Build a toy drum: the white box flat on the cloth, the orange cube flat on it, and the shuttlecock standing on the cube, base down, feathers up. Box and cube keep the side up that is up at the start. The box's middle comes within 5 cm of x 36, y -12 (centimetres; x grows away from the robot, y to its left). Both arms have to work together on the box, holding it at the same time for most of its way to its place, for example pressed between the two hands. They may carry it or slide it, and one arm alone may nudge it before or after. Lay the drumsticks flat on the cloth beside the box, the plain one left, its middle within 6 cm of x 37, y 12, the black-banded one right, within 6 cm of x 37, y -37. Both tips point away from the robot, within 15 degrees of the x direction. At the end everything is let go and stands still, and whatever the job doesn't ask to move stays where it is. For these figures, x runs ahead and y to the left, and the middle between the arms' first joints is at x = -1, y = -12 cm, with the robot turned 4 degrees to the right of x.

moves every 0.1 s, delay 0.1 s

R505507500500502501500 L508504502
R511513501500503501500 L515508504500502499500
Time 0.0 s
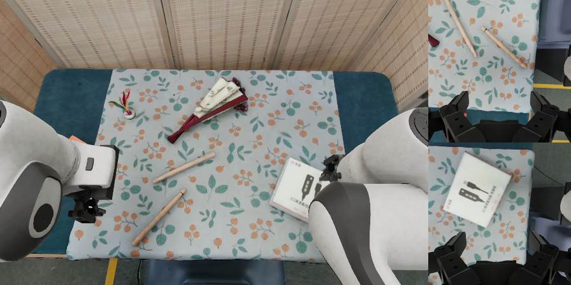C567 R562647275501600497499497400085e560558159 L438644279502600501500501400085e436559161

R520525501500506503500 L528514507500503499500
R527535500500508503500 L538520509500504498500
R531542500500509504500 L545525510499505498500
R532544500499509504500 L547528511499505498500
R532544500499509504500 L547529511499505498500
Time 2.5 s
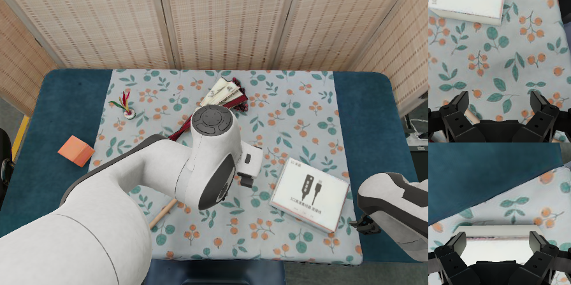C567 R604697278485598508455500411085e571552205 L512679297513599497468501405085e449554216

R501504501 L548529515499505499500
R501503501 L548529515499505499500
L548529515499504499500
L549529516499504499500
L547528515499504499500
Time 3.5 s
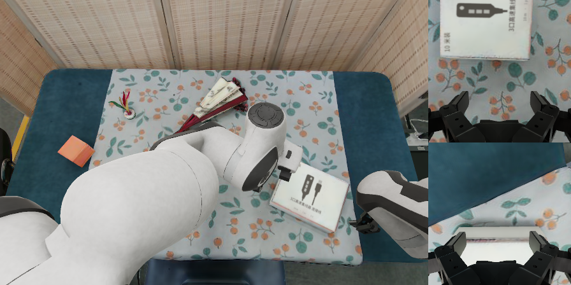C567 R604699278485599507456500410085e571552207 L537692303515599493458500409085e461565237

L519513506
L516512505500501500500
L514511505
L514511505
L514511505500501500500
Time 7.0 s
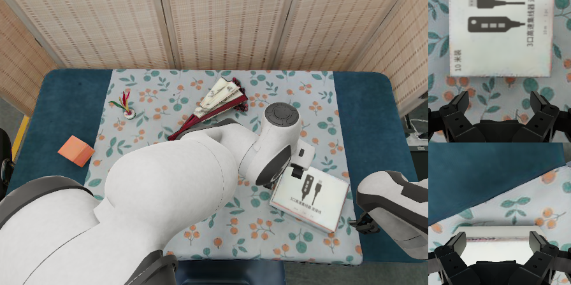C567 R604699278484598508455500411085e571552208 L547699306516598493456500410085e466572244

R503534501 L500534498
R503537502498498498500 L501536499
R503537503497498498500 L502535500
R503531505497498498500 L503530501
R504526508497498498500 L503524502
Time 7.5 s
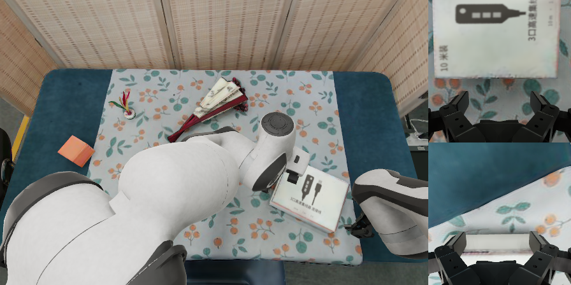C567 R603706276482598510455500411085e571554216 L546707305515599493456500410085e468575246

R505521509498498498500 L504518502
R505518509499498498500 L504515503
R500513510499498498500 L508510501
R496509510499498498500 L512507499
R493507512 L516506498
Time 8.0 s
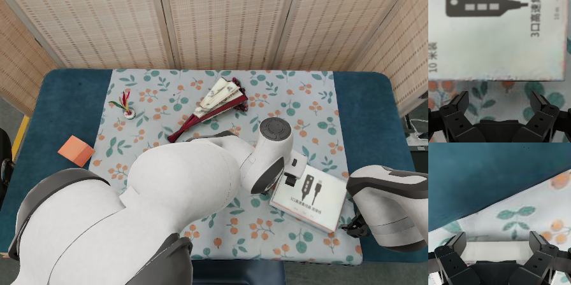C567 R603711277483598508455500410085e571556222 L546711304515599493456500410085e469577248

R490506513 L519506497
R488506514 L520507497
R485506515 L521508497
R484506515 L521508497
R479506515 L525508495
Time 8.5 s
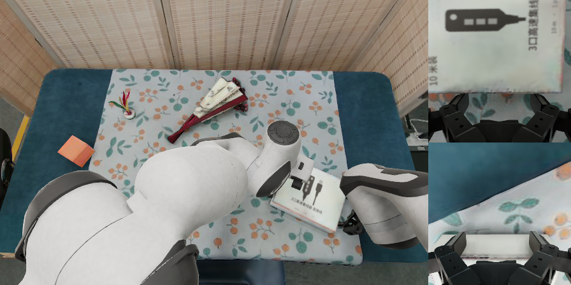C567 R601711279484598509456501410085e571556223 L549710303515599494456501410085e471577247

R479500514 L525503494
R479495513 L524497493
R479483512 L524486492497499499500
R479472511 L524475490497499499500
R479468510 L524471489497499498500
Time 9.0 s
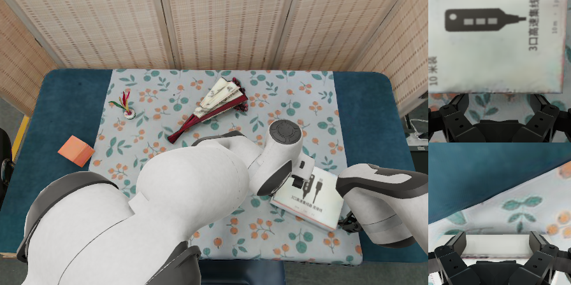C567 R601709281487599508456501410085e570555221 L550709304514599495456501410085e471576246

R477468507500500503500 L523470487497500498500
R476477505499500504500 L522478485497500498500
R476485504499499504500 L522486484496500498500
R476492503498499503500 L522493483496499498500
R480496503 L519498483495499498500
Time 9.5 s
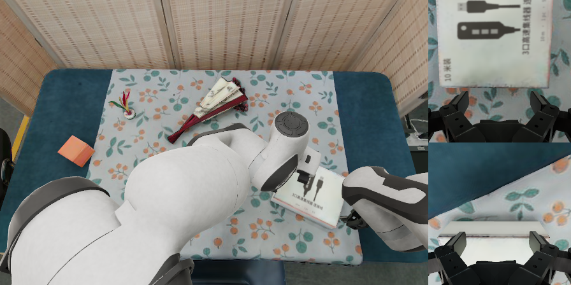C567 R599702282485599509456502410085e570553213 L552701305514599496456503410085e470574244

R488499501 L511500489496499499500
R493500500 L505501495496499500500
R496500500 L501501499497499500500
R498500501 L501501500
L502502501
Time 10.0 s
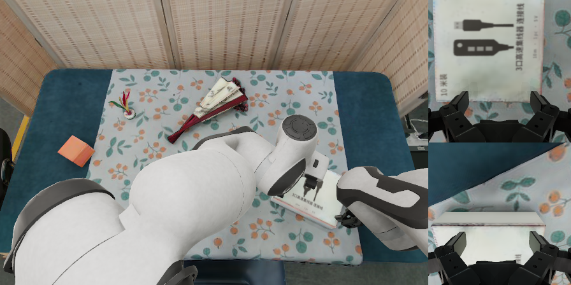C567 R596701282485599507456500410085e569553212 L555701301515599493456501410085e471574243

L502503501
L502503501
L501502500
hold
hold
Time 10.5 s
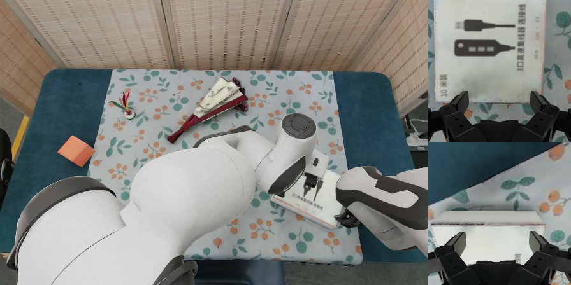C567 R595701282485599507457500410085e569553212 L556701301516598492457500410085e470574244

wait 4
R506500500 L496499504
R511500499 L492499508
R521500497 L485499515
R531500494 L480499521
R534500493 L480499521
R533501493500500500500 L482498518
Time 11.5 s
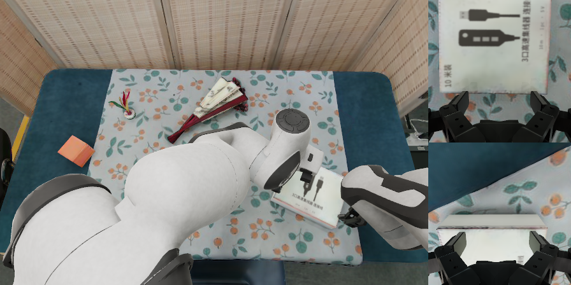C567 R600700282484598508455500410085e570553211 L551701306516598493457500410085e469574245

R524503495 L489499510
R515505496 L496499504
R509512497 L500506499
R507519498 L501512498
R507526498 L501520498
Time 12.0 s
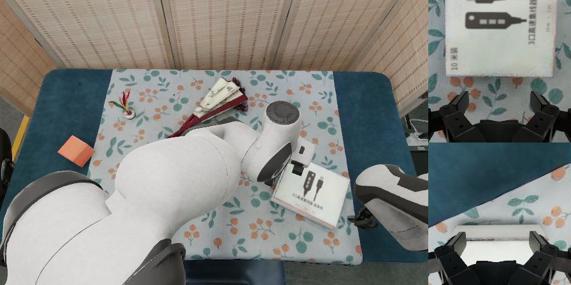C567 R604700281484598508455500411085e571553212 L548701309516598493457500410085e467575247

R507532499 L501526499
R508532501 L502526501
R509531501 L503525503
R509527501 L504520505
R510523501 L503516506
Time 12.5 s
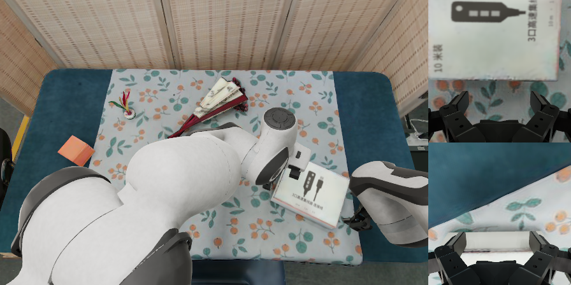C567 R604707281482598508455499411085e571555220 L548709307515598490457497410085e469578249

R510519501 L503513506503501500500
R511517500 L502510506503501500500
R507512502 L506507504503501500500
R503509503 L510504502503501500500
R498507505 L514502500504501500500
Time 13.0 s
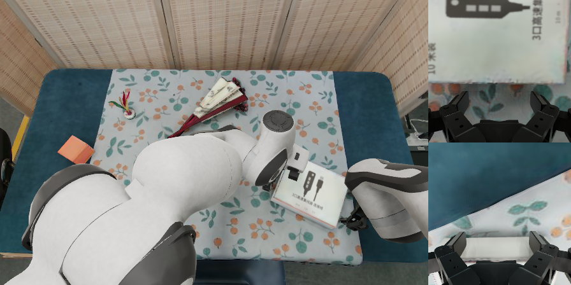C567 R603711281482598507456499410085e571557225 L549712307516598489457497410085e470580251

R496507506 L516502498504501500500
R494507506 L516503498503501500500
R494507506 L515504498503500500500
R490507506 L516504497
R490506506 L516504496
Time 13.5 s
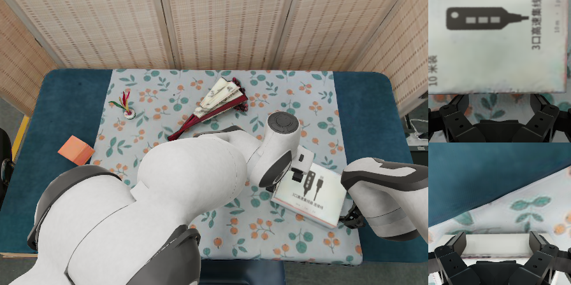C567 R602711283483598508456499410085e571557225 L551712307516598490456498410085e471580250

R487506506 L519504494
R485506507 L521504493
R482506508 L524504491
R480506509 L526504490
R480506508 L526503489
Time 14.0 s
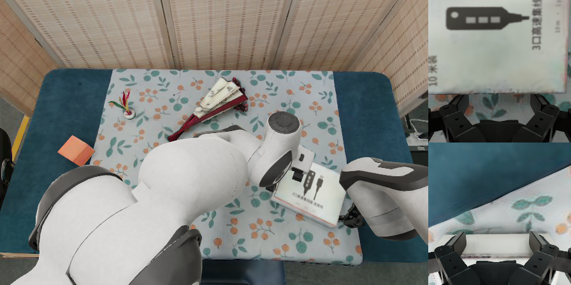C567 R602711283484598508456500410085e571557226 L551712307515598491456498410085e471580250

R480506508 L526503489
R480506507 L526503488
R480506507 L526503488
R480506507 L526503488
R480506507 L526503488
R480506507 L526503488
R480506507 L526503488
R474506507 L520503487
R469505506499499501500 L514502486501499499500
R456504505499498501500 L500501483501498499500
R444502503499497501500 L487500480501497499500
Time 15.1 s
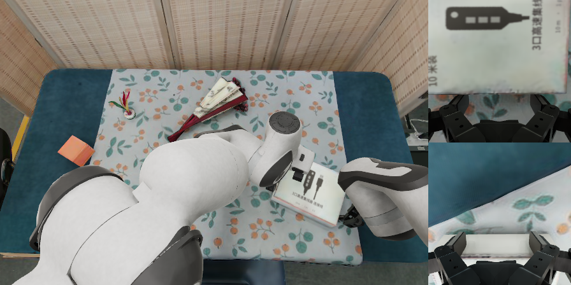C567 R602711284485599508456501410085e570557226 L551712307515598491456498410085e471580250

R432502501499496502500 L475499476501496499500
R425502498499495502500 L468498473502496499500
R423501495499496503500 L466497471502496498500
R423500493499496503500 L468495469502496497500
R425499492500496503500 L469494469502496496500
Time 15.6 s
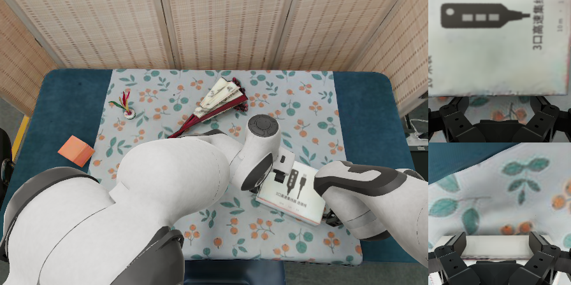C567 R588712284486599507460501408085e566557225 L535713306513599491460497408085e466576248

R427499492500496502500 L471493469502496496500
R500500500500500500500 L500500500500500500500
R500500500 L500500500500500500500
R514499502 L513499500
R513500500 L511501497
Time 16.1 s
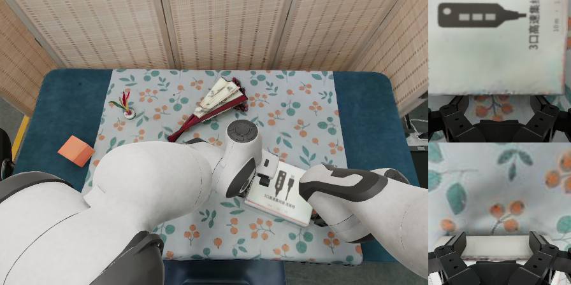C567 R581712284486599506462500407085e564556224 L527713304515599492463498407085e462572246

R508501498 L507502497
R505501499 L506502497
R505501499 L505501498
R504501499 L505501498
R503501499 L504502498
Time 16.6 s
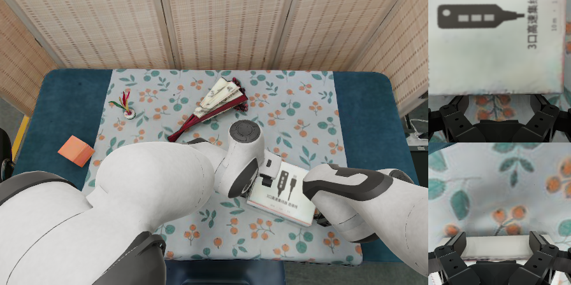C567 R583712284486599507461501408085e565556224 L529713303515599492463498407085e462572247

R502501500 L503502499
L501502500
hold
hold
hold
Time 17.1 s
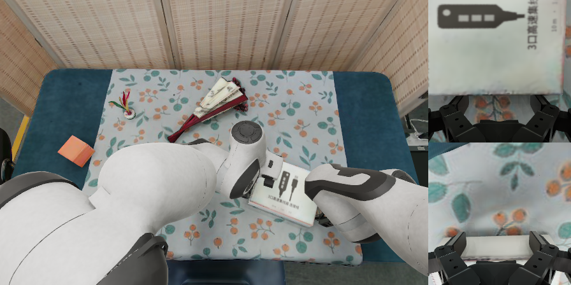C567 R584712284486599507461501408085e565556224 L530713303515599492463498407085e463572246

hold
hold
hold
hold
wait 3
R497503499500498501500 L504498503501500499500
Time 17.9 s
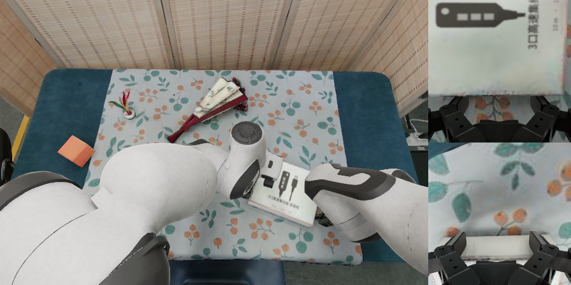C567 R584712284486599507461501408085e565556224 L530713303515599492464498407085e463572246

R496505498500496502500 L507496505502500498500
R490505500500497502500 L512496502
R485504503 L517497498
R479504505 L522497495
R474503506 L526497494
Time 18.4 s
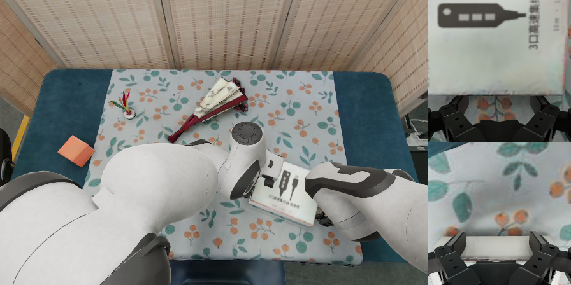C567 R584712285485599507463501407085e565556225 L530713303515599493463499407085e463572246

R473503506 L527497494
R473498506 L527491494
R473493506 L527486494
R473488506 L527481494
R473484505 L527477493
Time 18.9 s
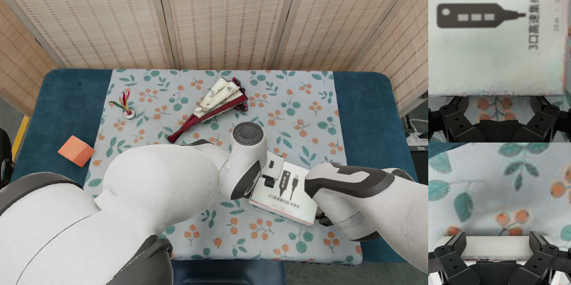C567 R584712285486599506464501407085e565556225 L530713304515599494464499407085e464572246

R473484503499500503500 L527477492
R472485502500500504500 L526478490
R471487500500500504500 L525481489
R470489499499500505500 L524483488
R470489498499500505500 L524484487
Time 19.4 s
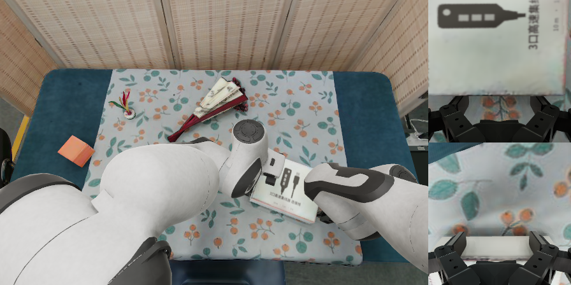C567 R585711287488599506464502407085e565556224 L531711305515599494464500407085e464572245

R470489498499500505500 L524485487
R470489499499500505500 L524485487
R470489499500500505500 L524485487
R468483499500500504500 L522479487
R467477499500499504500 L521473487
R457472496500499505500 L511467484
R447468493500499505500 L501463482
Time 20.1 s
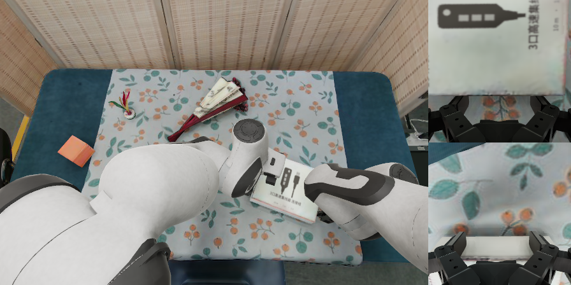C567 R584710287488599506464501407085e565556223 L531710305515599495464500407085e463571245

R436470490500499505500 L490466478
R429474487500499505500 L483470475
R426480485500499504500 L480476473499500498500
R426485484499499504500 L480480472
R428487484500499503500 L482482472499500497500
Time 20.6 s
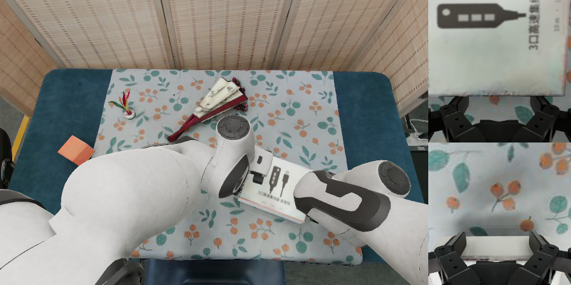C567 R573704286486599506465501406085e564553214 L519705304513599494465500406085e458565239

R430488485 L484484473500500496500
R431489486 L485484474500500496500
R432489487 L486485475501500496500
R432489487501499502500 L486485476501500496500
R433489488502499502500 L487485477501500497500
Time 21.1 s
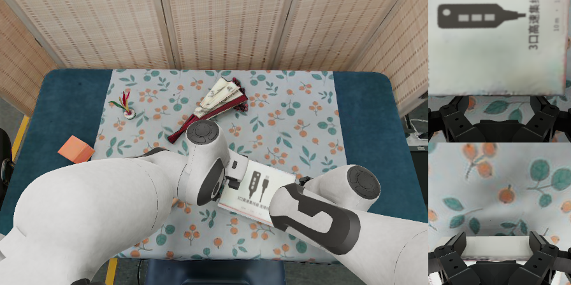C567 R555704282486599504466499406085e560552211 L501704299514599493466498406085e451560233

R433488488502499503500 L487485478502500497500
R433488488502500503500 L487485478502500497500
R433490488502500502500 L487488478502500497500
R433492489502500502500 L487491479502500497500
R435498490502500502500 L490498480
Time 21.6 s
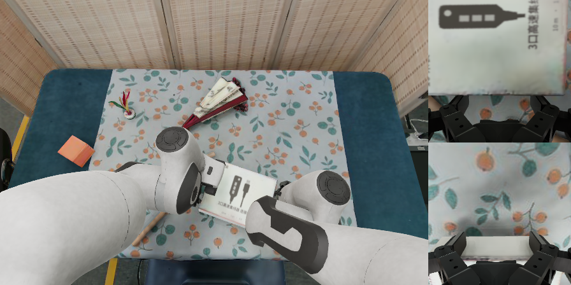C567 R542704279485599503467498406085e557552210 L488704295515599493467498406085e448557229

R438505491502500502500 L492504481
R446511493 L500509483
R453516495 L507512486
R461515500 L515512488
R466513504502498502500 L520513491
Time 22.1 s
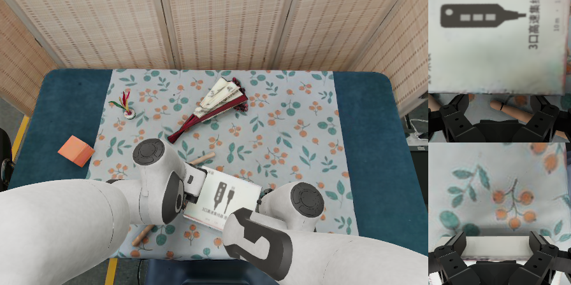C567 R531709274486599504465498406085e552553214 L477708291515599495467501406085e445557228

R469509507502498502500 L523511493
R470506508502498503500 L524509494
R470501508502498503500 L524505494
R471498507502498503500 L525502494
R478498505502498503500 L518499497498501498500
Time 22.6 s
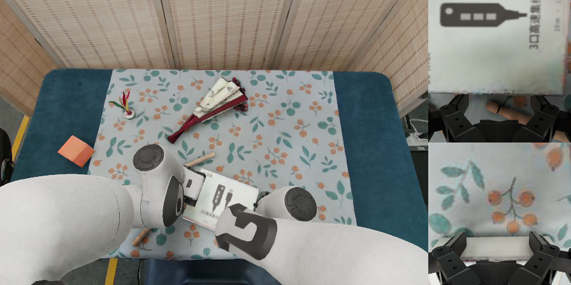C567 R530713274486599504465499406085e549555219 L476712291515599496467501405085e446558231

R484498503502498503500 L513498499498501498500
R488498501501498503500 L508498500498501498500
R492498500 L505498502498501498500
R495498499 L502497502498501498500
R495499498 L503497502498501498500
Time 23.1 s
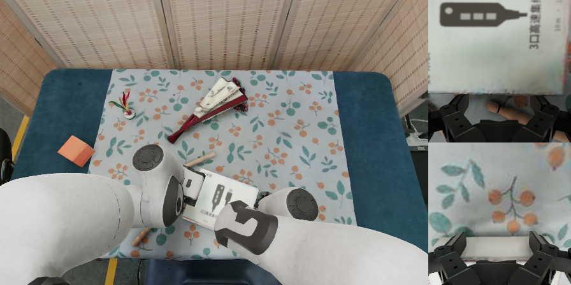C567 R530713274485599505466500406085e549555219 L476712292515599496468501405085e445559232

R498499497 L500497501498502498500
R501498497 L498498501498502498500
R504498496 L496498501498502498500
R508498496 L493499500497502499500
R508498497 L493499498497503499500
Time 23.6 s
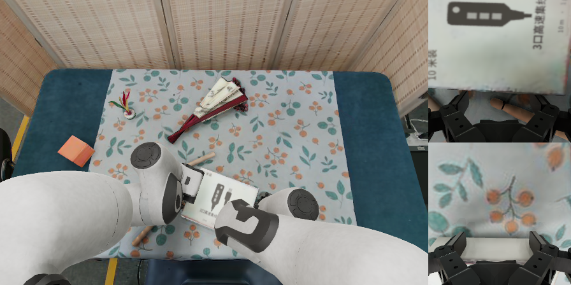C567 R530713273483599504468499405085e549555220 L475712293516599497469502405085e445559232

R508497498 L494500496497503499500
R507497498 L495500495497503499500
R506497498 L495500495497503499500
R506497498 L496500495497503499500
R506497498 L496500495497503499500
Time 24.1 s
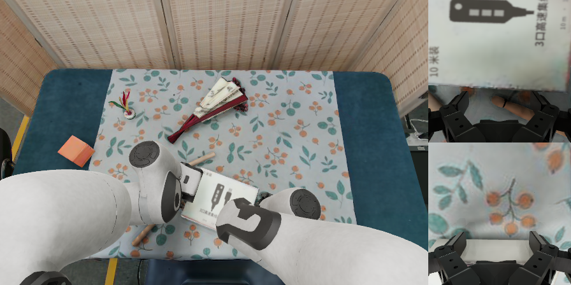C567 R530713273483598504468498405085e549555220 L475712294516599497469502405085e445559233

R505497499 L497499496498502499500
R505497499 L498499497
R503497499 L500499498
R502497498 L501498498
R501497499 L501498499
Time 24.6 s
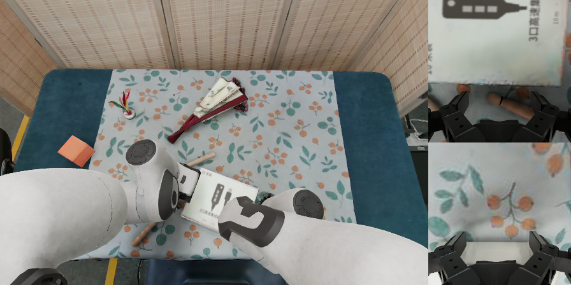C567 R532713272483598504467498406085e549555219 L474712293517598494467500406085e444559233

R501498499
hold
hold
hold
hold
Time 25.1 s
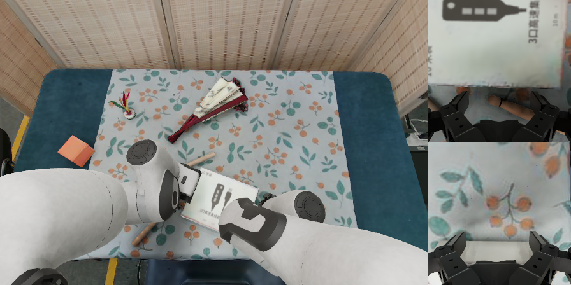C567 R532712272483598505467499405085e550555218 L474712293517598494467500406085e444558232

hold
L499490500
L499483499
L499474503
L497467508500498501500
L496471513501490503500
L494478518501483505500
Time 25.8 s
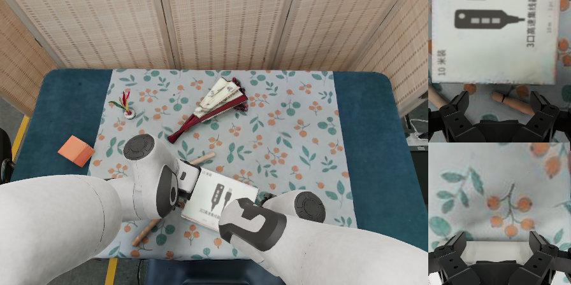C567 R532712272483598505467499406085e550555218 L474704295518598495468501405085e444556227

L492487520501477506460
L493495520500475507460
L494500521499474507463
L496502522499474507472
L498505524499473507481
